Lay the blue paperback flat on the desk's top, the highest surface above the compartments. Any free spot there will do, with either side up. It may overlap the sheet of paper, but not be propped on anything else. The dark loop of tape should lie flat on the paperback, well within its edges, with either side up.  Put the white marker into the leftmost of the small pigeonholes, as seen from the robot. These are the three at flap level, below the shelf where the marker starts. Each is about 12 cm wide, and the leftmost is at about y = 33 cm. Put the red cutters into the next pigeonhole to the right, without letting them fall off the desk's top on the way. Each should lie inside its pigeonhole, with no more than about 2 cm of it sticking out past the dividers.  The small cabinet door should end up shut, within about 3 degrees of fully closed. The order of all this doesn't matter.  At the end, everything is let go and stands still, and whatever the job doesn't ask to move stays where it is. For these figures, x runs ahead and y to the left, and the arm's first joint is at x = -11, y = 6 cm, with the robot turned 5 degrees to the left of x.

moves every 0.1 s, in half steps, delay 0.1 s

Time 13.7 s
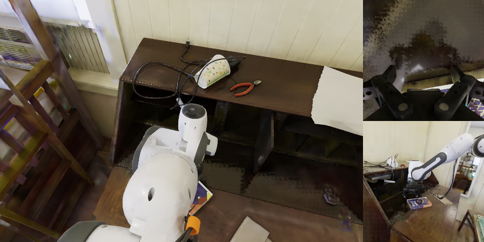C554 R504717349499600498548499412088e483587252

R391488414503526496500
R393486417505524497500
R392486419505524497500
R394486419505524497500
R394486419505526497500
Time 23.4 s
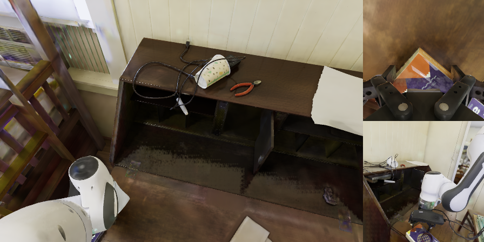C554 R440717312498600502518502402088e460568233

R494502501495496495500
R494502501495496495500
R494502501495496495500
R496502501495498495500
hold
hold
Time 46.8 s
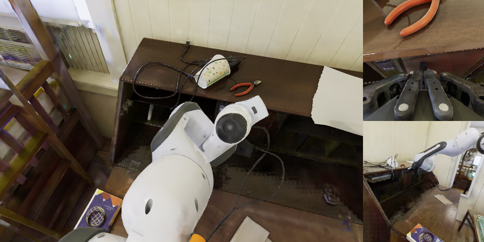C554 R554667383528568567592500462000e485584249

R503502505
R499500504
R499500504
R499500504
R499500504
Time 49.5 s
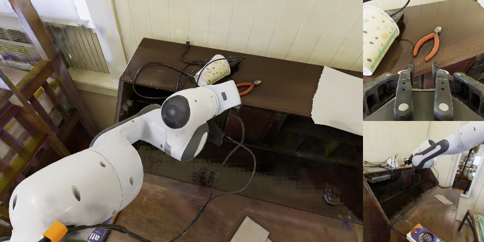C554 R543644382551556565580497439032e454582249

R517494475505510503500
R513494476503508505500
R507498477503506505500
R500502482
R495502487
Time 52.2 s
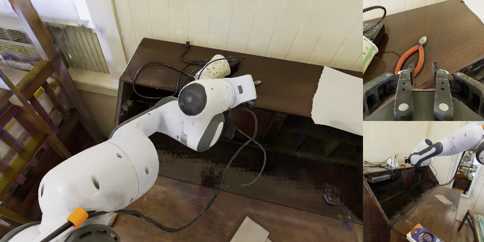C554 R557645387555558560574499433032e459589255

R512550541
R504540531
R503532527504504503500
R501524523504504503500
R502522521504504503500
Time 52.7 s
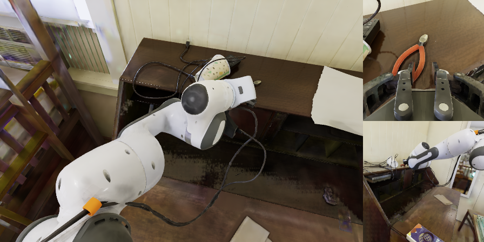C554 R558649390556558560574498433032e461594259

R502520521504506503500
R502520519504506503500
R502520519504504503468
R503518517502504502468
R503510513500502500472
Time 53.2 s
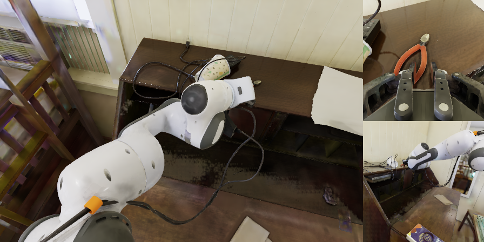C554 R557650392556557560573500432017e461596260

R505504505500502500482
R504504499498502500491
R503504496498502502491
R501504494498502502491
R501504494
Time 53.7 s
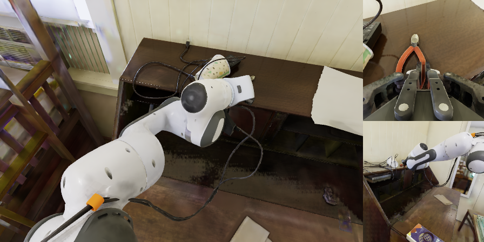C554 R558650393556557560573500431009e462598261

R501504494
R501504494
R501504494
R501504494
R501504494
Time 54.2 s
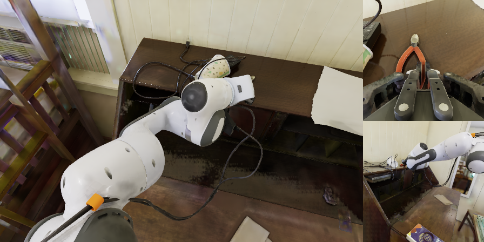C554 R558650393556557560573500431009e462598261

R499504496
R499504496
R497504495
R497504495
R502486492
R506468489
R504452470500496500491
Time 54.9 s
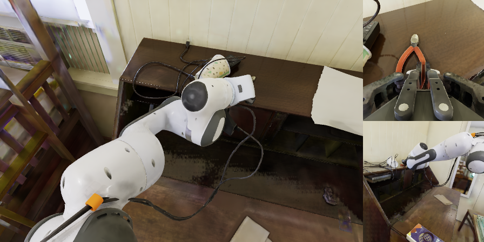C554 R559650392557558558572499431009e462596260

R498436453500492500491
R466442405497478504491
R437448362495466505491
R409464328494456507491
R384474311494450509491
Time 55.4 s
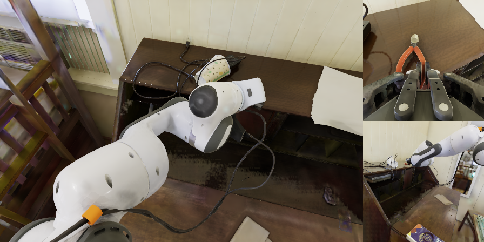C554 R561646378553560560576497435009e464585251

R363490323496448509491
R365492354498452508491
R384480388500458500491
R396496428501466494491
R420498461504476491491
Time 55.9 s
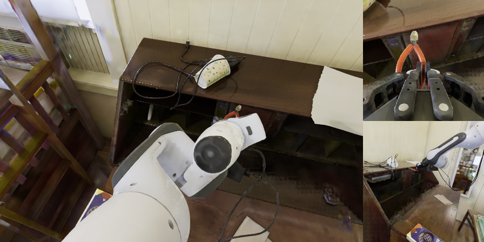C554 R542653355532568566589503454009e475565228

R413530486506478489491
R400558508507478487491
R386578526507476487491
R375592540508478489491
R373596551510480492491
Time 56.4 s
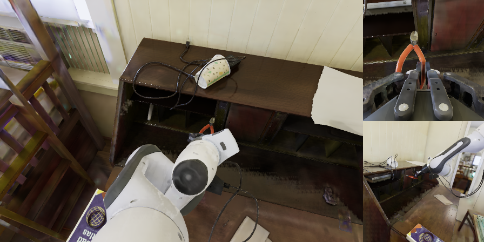C554 R521670355523569568594502467009e480567229

R376594558512480492491
R379592563512480492491
R388582579514484493491e484580599
R397572593516486493491e469588600
R421554616520494492491
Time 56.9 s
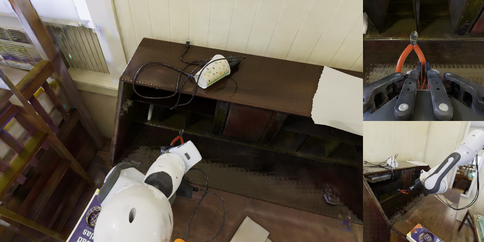C554 R498696361515571569597501477009e480579245

R438540632522500490491
R461526647526506491491
R478516655526512491491
R499504655526510491491
R514496652525506489491
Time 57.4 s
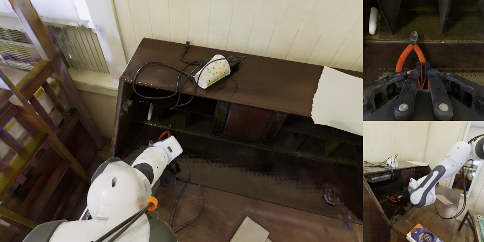C554 R488708380518566573597502474009e471597260

R525490646521502488491e461608549
R534488640518500490491e471606541
R529484625516500491491
R520484610515500495491
R511484594515500495491
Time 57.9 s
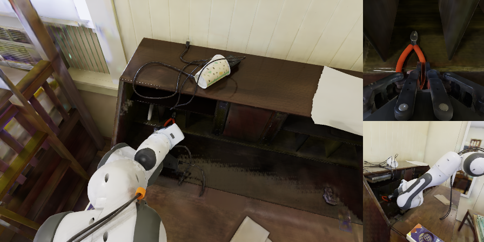C554 R494713399522562575596500473009e466613267

R508488581513498497491
R505490564511498498491
R504492552508500500491
R501492537506500499491
R499492526
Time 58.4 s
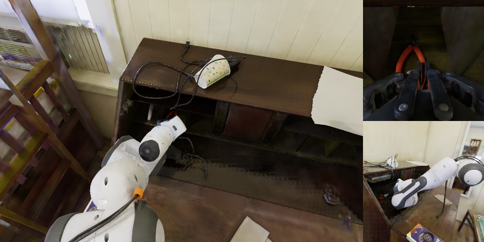C554 R495713407522559578596500473009e465622270

R496492520504500499514
R495492513504500499511
R496492511504500499511
R495486513
R496486511
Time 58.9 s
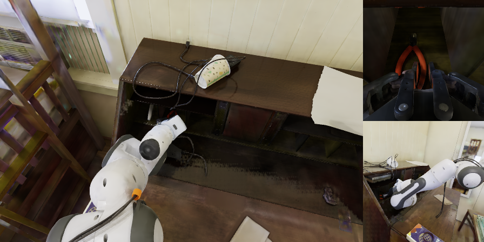C554 R495714409522559578596500473020e464624270

R498486510
R501486506
R504486503
R504490501
R504492499
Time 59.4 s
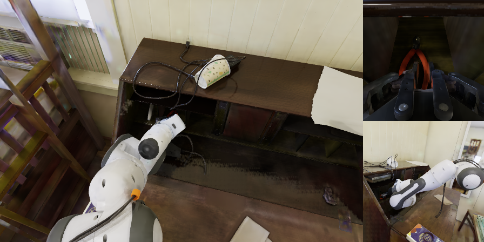C554 R494712410522558579596500473020e463625270

R502494498
R502496498
R500496498
hold
hold
hold
